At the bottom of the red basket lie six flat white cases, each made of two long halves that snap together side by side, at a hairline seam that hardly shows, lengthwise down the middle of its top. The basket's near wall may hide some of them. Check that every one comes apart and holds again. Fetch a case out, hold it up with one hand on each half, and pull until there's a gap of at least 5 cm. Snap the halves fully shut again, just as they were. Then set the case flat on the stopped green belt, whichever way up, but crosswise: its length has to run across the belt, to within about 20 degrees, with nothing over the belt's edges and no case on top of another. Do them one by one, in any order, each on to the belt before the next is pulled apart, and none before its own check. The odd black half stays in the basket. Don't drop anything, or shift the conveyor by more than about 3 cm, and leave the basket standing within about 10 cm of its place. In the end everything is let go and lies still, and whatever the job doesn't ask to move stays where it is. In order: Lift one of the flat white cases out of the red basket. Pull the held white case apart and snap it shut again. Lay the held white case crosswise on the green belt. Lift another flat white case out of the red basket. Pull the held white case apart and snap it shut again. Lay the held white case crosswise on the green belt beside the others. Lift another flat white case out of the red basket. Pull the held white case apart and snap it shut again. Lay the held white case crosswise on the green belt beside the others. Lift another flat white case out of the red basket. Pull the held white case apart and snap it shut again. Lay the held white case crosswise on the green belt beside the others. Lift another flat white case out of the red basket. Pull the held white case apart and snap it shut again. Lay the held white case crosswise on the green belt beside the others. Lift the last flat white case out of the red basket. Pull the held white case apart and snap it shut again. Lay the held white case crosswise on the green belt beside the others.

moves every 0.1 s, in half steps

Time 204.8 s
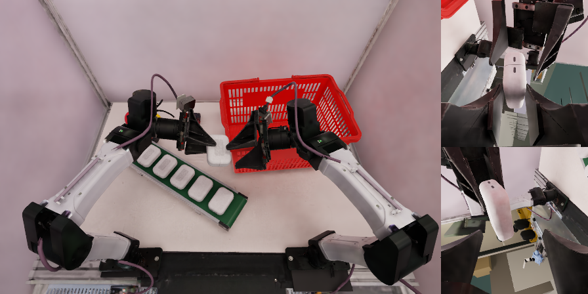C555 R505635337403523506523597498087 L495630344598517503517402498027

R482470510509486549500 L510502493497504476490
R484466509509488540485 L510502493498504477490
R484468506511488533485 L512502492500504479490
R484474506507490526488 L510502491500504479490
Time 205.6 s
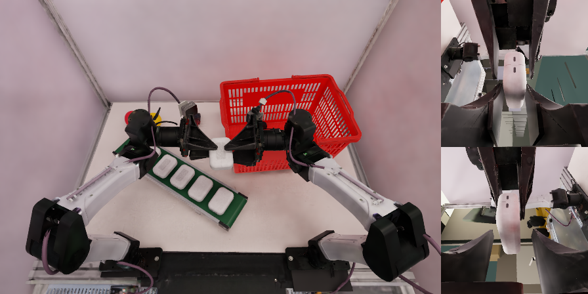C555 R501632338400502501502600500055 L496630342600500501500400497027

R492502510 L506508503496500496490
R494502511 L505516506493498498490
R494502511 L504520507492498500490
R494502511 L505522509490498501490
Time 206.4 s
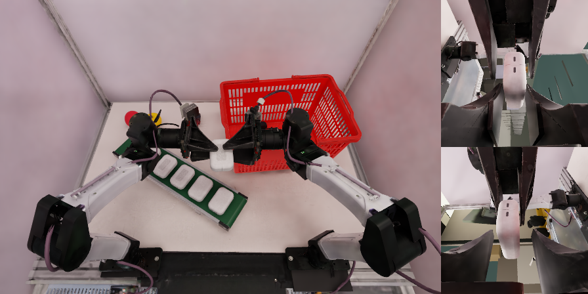C555 R500632339400502500502600499055 L497631341600498499498400498027

R500494500 L501500507
L501498504
L501498504
hold
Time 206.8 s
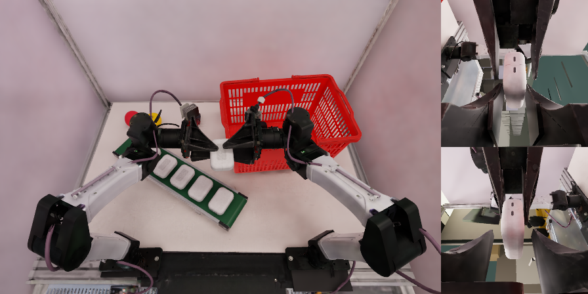C555 R500632339400501500501600500055 L497631342600498500498400500027

hold
L500496500
L500494500
L500492500
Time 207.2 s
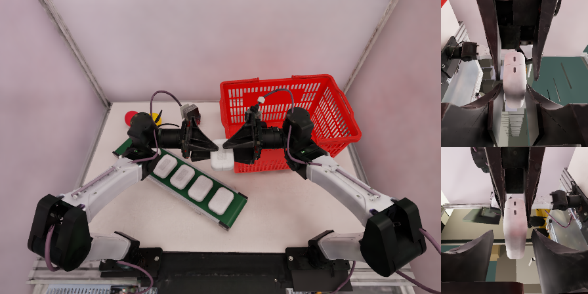C555 R500632339400501500501600500055 L497632342600499500499400500027

L499492499
L499492499
L499494499
L499496499
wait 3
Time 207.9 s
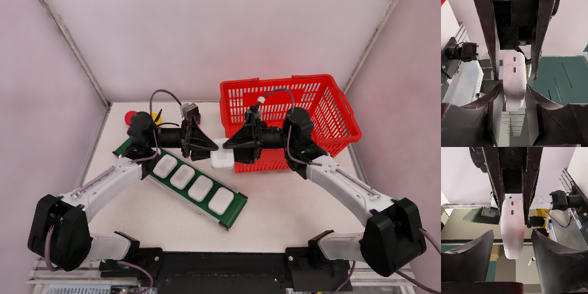C555 R500632339400501500501600501055 L497631342600499500499400499027

R501500499500500500460
R500500500499500499460
R500500500499500499460
R500500500500500500474
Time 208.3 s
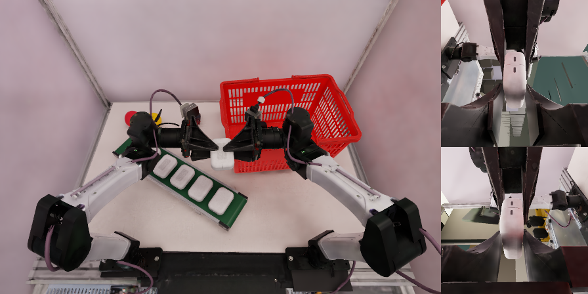C555 R500632339400501500501600501027 L497631342600499500499400499027

R500500500500500500474
R500500500497500500474
R510502499499496501490 L489500499
R521502500499494501490 L479500497
R535504500499494501490 L466500495
R547504498499494501490 L453500496
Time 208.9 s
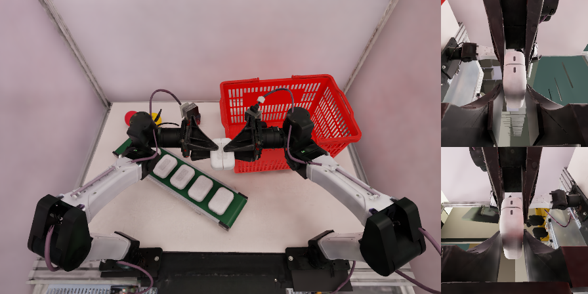C555 R501632339400501499501600501027 L496631342600498500498400499027

R557504497 L442502496
R560506495 L438504491
R545504487 L457512482496506501490
R536500483 L468520483491506502490
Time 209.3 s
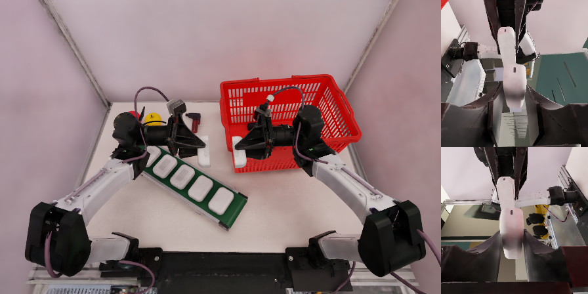C555 R508632341400501498501600501027 L488629343600497502497400495027

R525498486 L479520486491506502490
R518500487 L486520488491504502490
R506502489 L499518490491504502490
R498504491 L507518493491502502490
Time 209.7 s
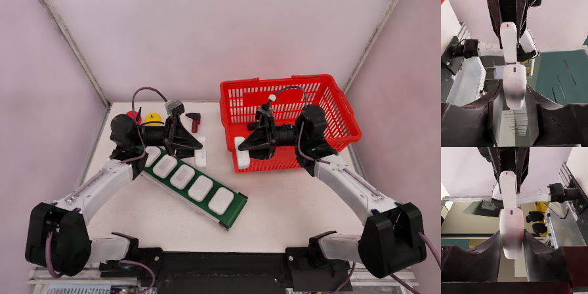C555 R510632340400501496501600502027 L487629342600497500497400495027

R486504494 L517518495491502502490
R479502495 L524518497491500502490
R479502495 L524518500490500501490
R480502502496506501490 L524516505489496502490
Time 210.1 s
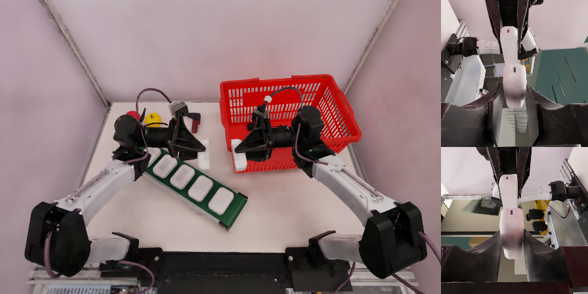C555 R507632338400501494501600502027 L489629340600497498497400494027

R483502508496508501490 L522514512490494501490
R481502509496506501490 L525514513491494502490
R483502508496506501490 L522514512491496502490
R482502510496506501490 L522514515491496502490
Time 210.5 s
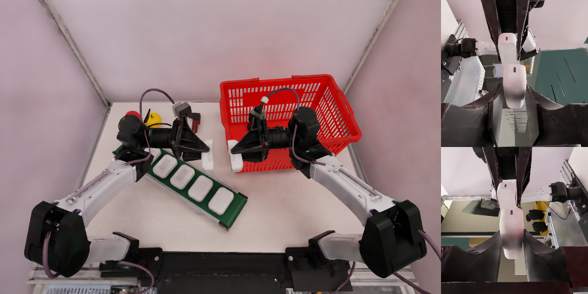C555 R505632338400501494501600502027 L492629340600497498497400495027

R482500510496506501490 L522514515491494502490
R487498509499506501490 L519516515490494504490
R491498511499506501490 L513514515491496502490
R495494510499506501490 L508514515491496502490
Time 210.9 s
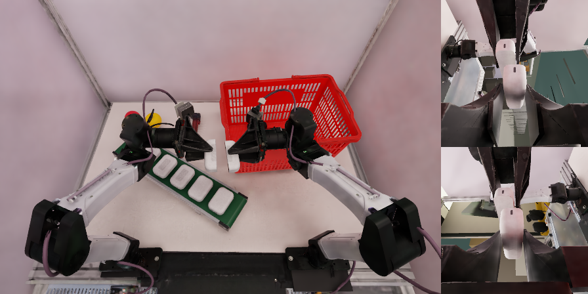C555 R503633338400501494501600501027 L494629340600497499497400495027

R498494510499506501490 L506514513491496502490
R497494508 L506512513491496502490
R497494508 L505512512494496503490
R498494507 L505512509494498503490
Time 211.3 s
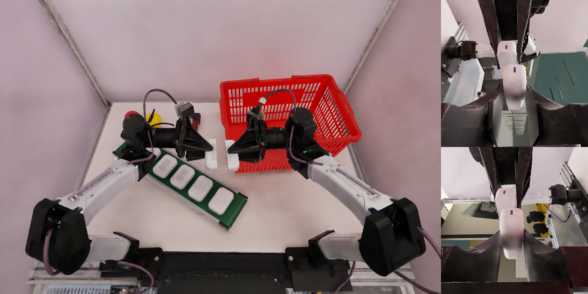C555 R503633338400501496501600501027 L494630341600497500497400496027

R498494504 L504510507
R500494503 L503506503
R500496500
hold
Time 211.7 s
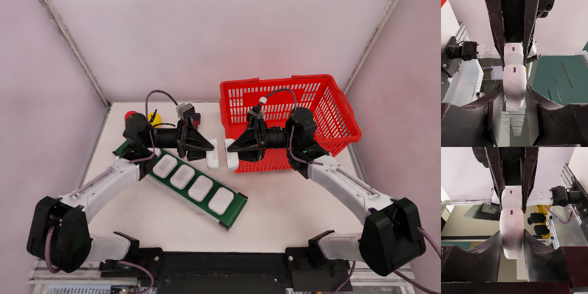C555 R503632339400501497501600500027 L494631342600498501498400499027

hold
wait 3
R494500500 L506498497
R489500499 L511498498
R483500499 L516498499
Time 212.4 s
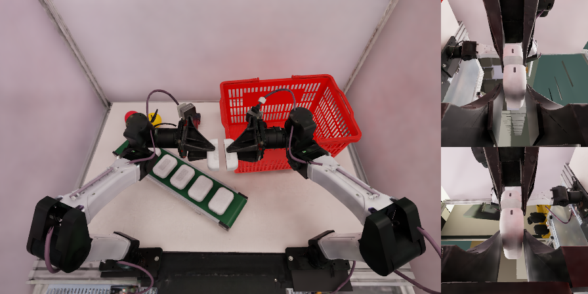C555 R502632338400501496501600500027 L495631341600498499498400498027

R483500502 L517500504
R483502505 L517504507
R483504505 L519502507
R477504502 L522500507
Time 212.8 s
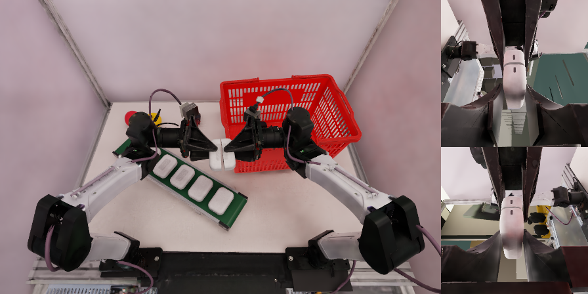C555 R500631338400500496500600501028 L497631341600498498498400498027

R474504502 L527500506
R473504503 L526500508
R472506501 L529502506
R477508499 L521504503
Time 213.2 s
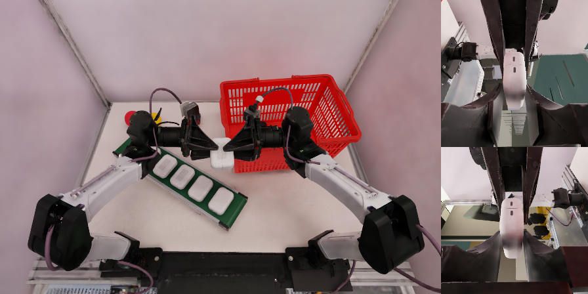C555 R500631339400500497500600501028 L497630342600498499498400497027

R486508499 L515504502
R490508498 L510506502
R496510498 L504506502
R497510500 L503506500
R497510500 L503506500
R496510498 L503506500
R496510498 L503506500
R496510498 L503506500
R496510498 L503506500
R497510500 L503506500
R497508500 L503506500
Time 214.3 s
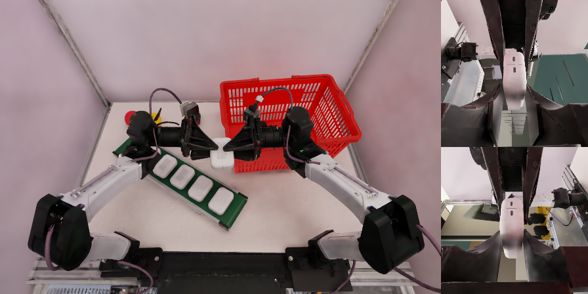C555 R500631339400500497500600501027 L497630342600498499498400497027

R497508500 L503506500
R497508500 L504504502
R497508500 L504504502
R497506500 L504504502
R497508500 L504504502
R497506500 L504504502
R497506500 L503504500
R497508500 L504504502
R497508500 L504504502
R497506500 L504504502
R497508500 L504504502497498500527
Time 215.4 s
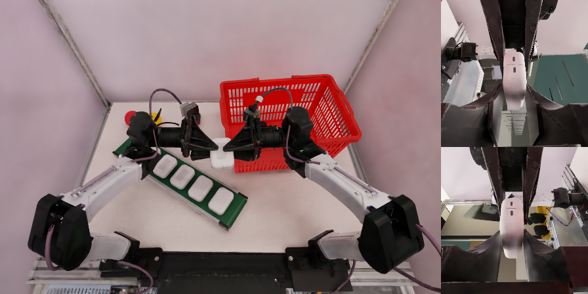C555 R500631339400500497500600501027 L497631342600498500498400498028

R497508500 L504504502497498500527
R497506500 L504504502497498500525
R506504503 L494506503
R510502505 L493506504
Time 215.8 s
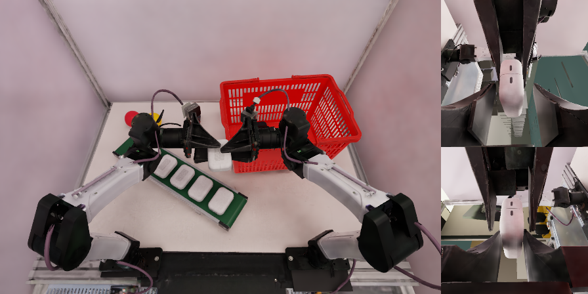C555 R498632338400501496501600500027 L499631342600497501497400498053

R508502503 L493506501
R507500502 L494504500
R507498502502500496490 L490504498500502500518
R508498500502500493490 L487502498501500499518
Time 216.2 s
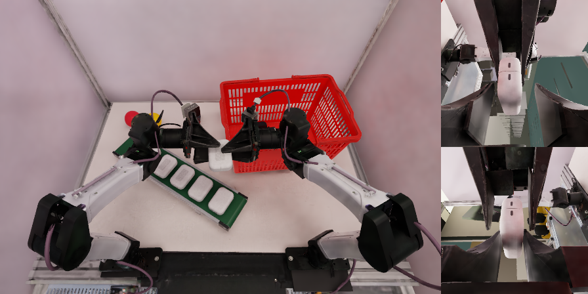C555 R499633339400501497501600500027 L499631342600497501497400499057

R508496500502500485490 L482498495506496503529
R507488499504500480490 L479490489511492509517
R507478499507500478490 L478480482517486519512
R507486496505500476490 L477472478523480528500
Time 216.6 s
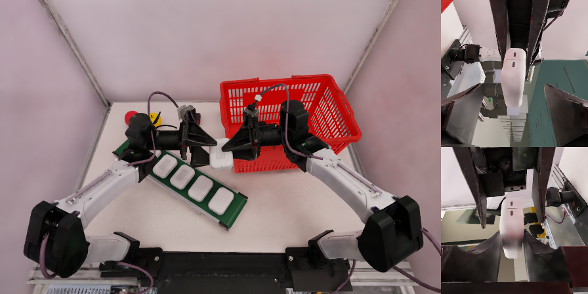C555 R499633340401511498511599501027 L496632341600502505502400498086

R510496496501500475490 L483464481526476535500
R510504496500500476490 L485472484525472542500
R509506498497500476490 L489490485519470548500
R506510500497500476490 L492504483513468553500
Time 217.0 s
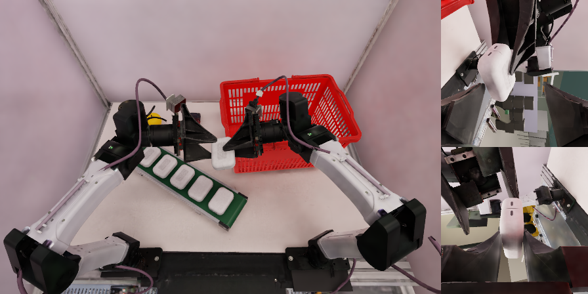C555 R501632340402522499522598502027 L494624340597515520518403486086

R506508500497500479490 L491508481513468556500
R506504500498500480490 L490504480514466555500
R506502497498500480490 L487500479517466555500
R504498499498498480490 L485502484516464553500
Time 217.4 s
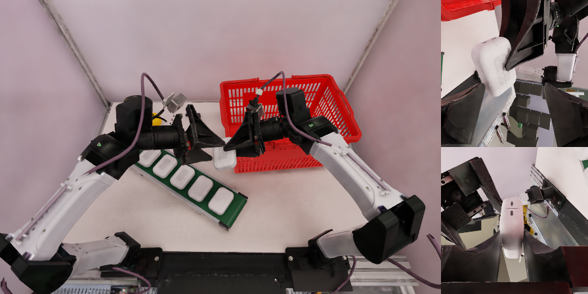C555 R502633341405532500532595501027 L496623337587535535542410485086

R503498497500498479490 L488506489516462553500
R504498496498498480490 L489510497516460553500
R505500493500498479490 L493522501514458555500
R505500493498498477490 L491524505514458552500
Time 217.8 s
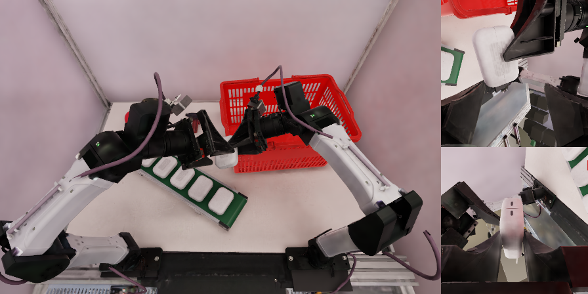C555 R503634342409541502541591501027 L499624334571551548563424487086

R505498493498498477490 L495528510515458546500
R502498490497496479490 L494526514514458539500
R501500489497496481490 L494522514513462532500
R499500487498496483490 L491512517510470520500
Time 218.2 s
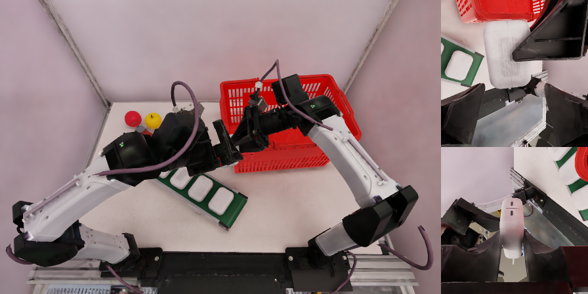C555 R504634343414551503551586501027 L502630334553561559579438494086

R499498487498496486490 L491502517508476509500
R498496489498496489490 L489496515507482502500
R496494490498496491490 L495494510507486499500
R496494490498496491490 L503500506504490499500
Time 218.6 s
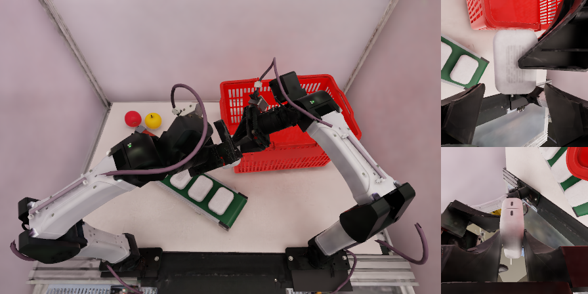C555 R505635343417556503556583501027 L501632336546561565581441499086

R495492491498496491490 L508506503504492499500
R493490490499496493490 L510504505504494499500
R493490490 L508500503504496499500
R494492487 L506494503
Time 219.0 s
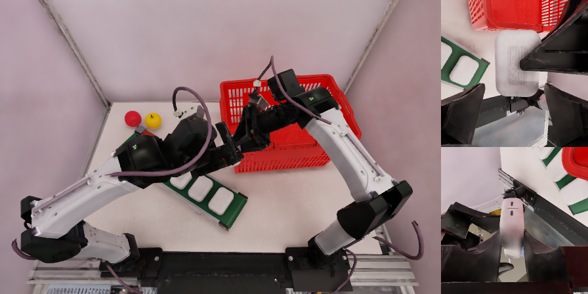C555 R505635343420560503560580501027 L502633336544561566581441500086

R492490488 L504492502
R491488490 L503492500
R490488492 L503494500
R493492495 L503494500
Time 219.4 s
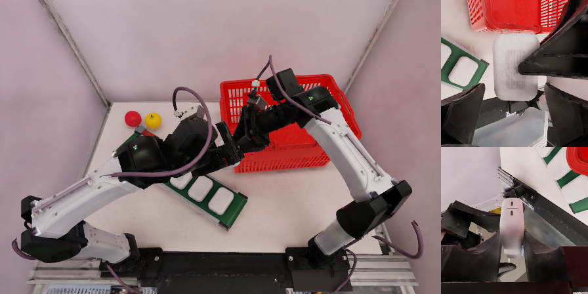C555 R504634342420560502560580502027 L502633336544560567581441500086

R497496497 L500494500
hold
hold
hold
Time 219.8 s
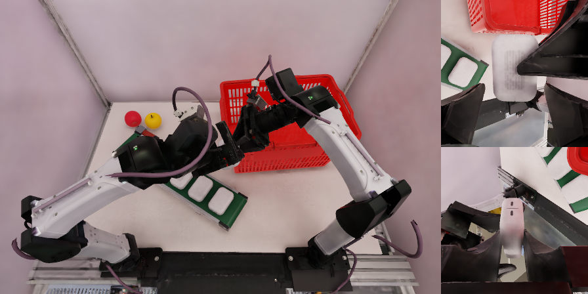C555 R504634342420560502560580502027 L502632336544560567581441500086

hold
hold
L500500500500500497500
L503502500502500496500
hold
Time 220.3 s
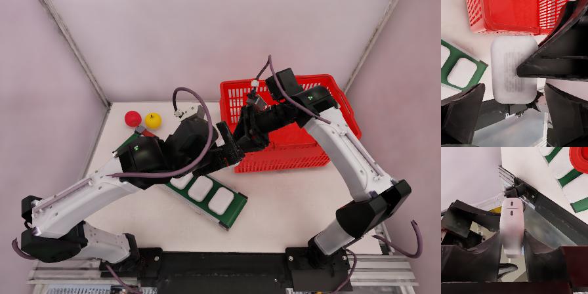C555 R504633341420560501560580502027 L503633337544560567580441500086

hold
L497494500
L496492498
L496494498
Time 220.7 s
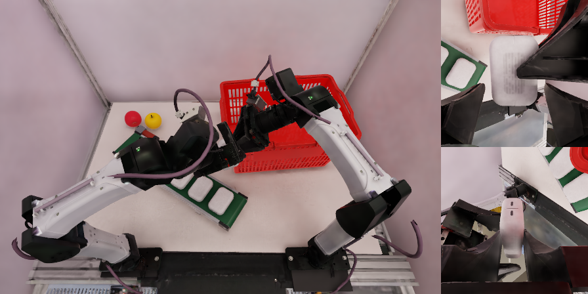C555 R504633341420560501560580502027 L503633337545559568580440500086

L494496500
L497498500501500499460
L497502500500500500460
L500502500500500500460
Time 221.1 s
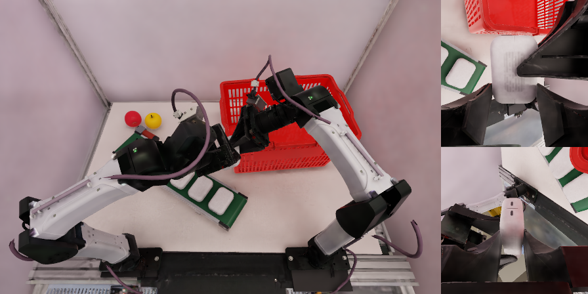C555 R504633341420560501560580502027 L503633336545558568579439500060

L500502500500500500460
L500502500500500500460
L500502500500500500460
R500500500499500501528
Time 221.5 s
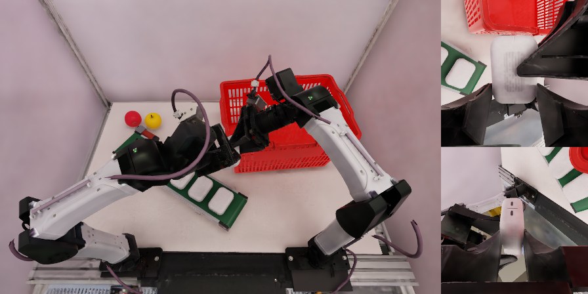C555 R504634341420560501560580502028 L503633336545558568579439499060

R500500500499500501528
R500500500499500501526
L500496500
R500504503 L500494500
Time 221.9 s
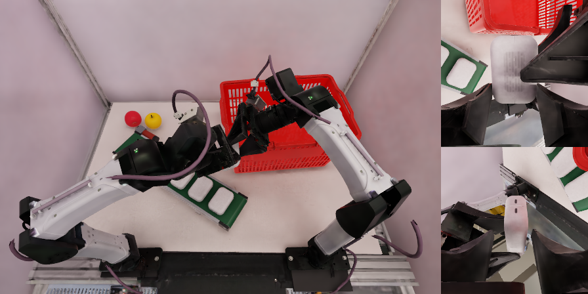C555 R504633341419559500559581502054 L503633336545558568580439500060

R500504503 L501494501
R500504503 L501494501
R513496502501502499509 L489504502
R525488501500502497509 L476514500
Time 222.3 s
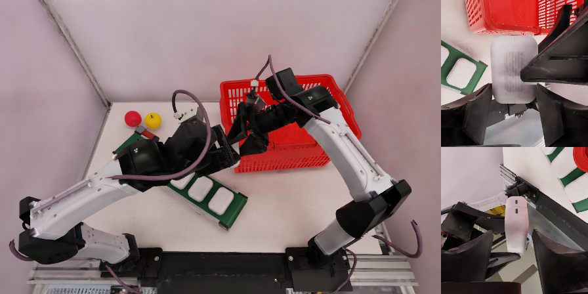C555 R504633341419559500559581502059 L502634336545559568580440500060

R543488509500500497507 L456528508500502503490
R560488519 L440534517501504504490
R557496521 L433532533504510507490
R550510517497494497500 L436532539505516512490
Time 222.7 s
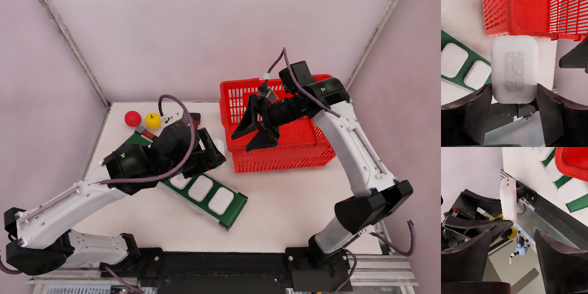C555 R511631346419559504559581501063 L491640339541560569582442502060

R536512508497492497500 L449528536505522514490
R523506498499492499500 L453528537506526516490
R513500494500492500500 L451530536506530519490
R506498489500494500500 L446532538506530519490
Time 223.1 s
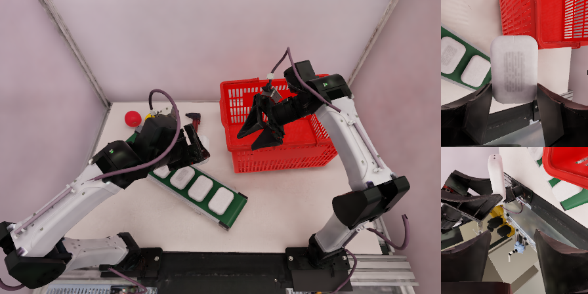C555 R515632347420559502560580501063 L480644347538563568586450499060

R505498490 L444530540507532520490
R505498493 L446530538509534519490
R505498493 L446530538509534519490
R504498496 L446530538509534519490
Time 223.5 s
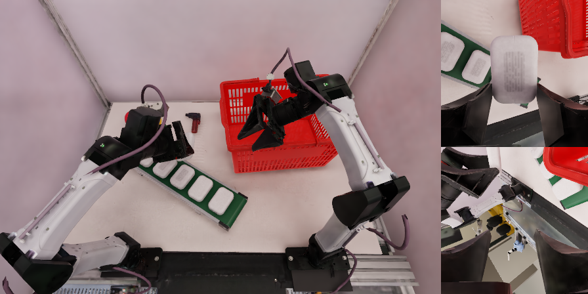C555 R515632346420559501559580501063 L468650354535566567591459493060

L447528540510534518490
L448528541510536518490
L447534543510536518490
L447536545509536519490
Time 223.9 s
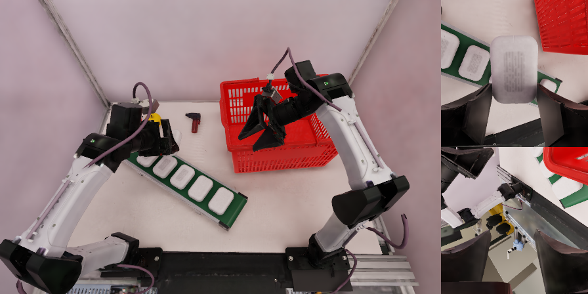C555 R515632346420560500560580502063 L457653360534567567593467485060

L448540547509536519490
L447542548508536517490
L445540547508534517490
L445540547509534516490
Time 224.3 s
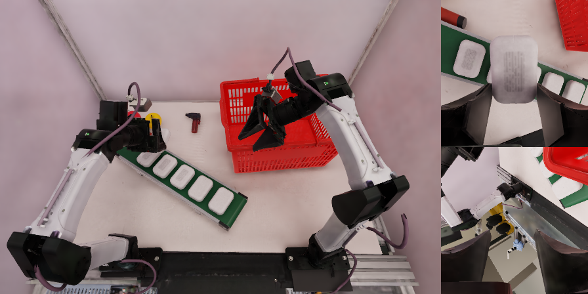C555 R515632346420560500560580502063 L444659367531569565595479477060

L444540545509534516490
L444542545511536515490
L442542547511534515490
L442544547511534515490
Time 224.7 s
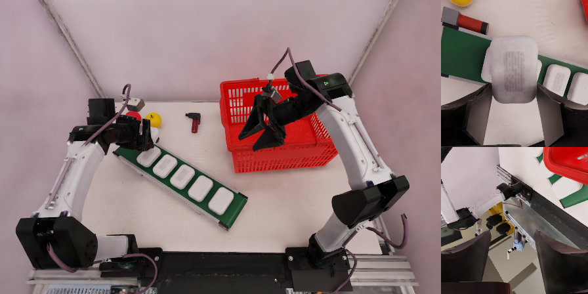C555 R515632346420560500560580502063 L432665374530571564594489469060

L444544545511534512490
L442546544511534512490
L467532532510530508490
L467534532510530508490
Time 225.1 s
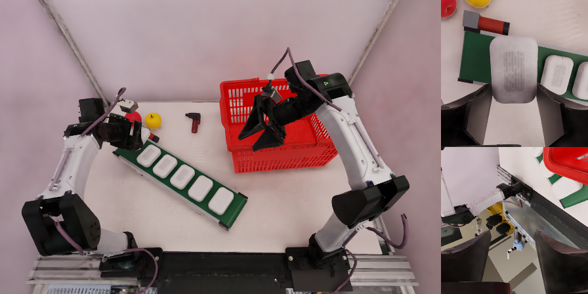C555 R515632346420560500560580502063 L421671379528572563592498461060

L466536534511530506490
L453544537510530505490
L463538531508524503490
L475536526507524502490
